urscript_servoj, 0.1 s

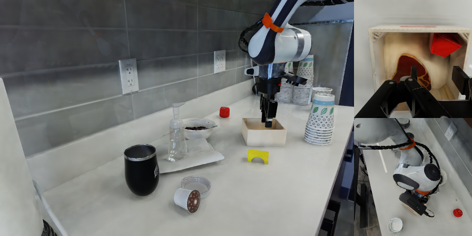R joints -21 20 -1 -125 1 145 -69, 512 -217 74, -1 0 -100, -72 70 1, 54. Camera 67 528 368, 76 -57 -31, -61 -79 -4
servoj([-0.3747, 0.3441, -0.0251, -2.1888, 0.0210, 2.5230, -1.2064])
rq_move(100)

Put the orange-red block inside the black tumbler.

servoj([-0.3778, 0.4450, -0.0214, -2.1557, 0.0259, 2.5978, -1.2148])
rq_move(101)
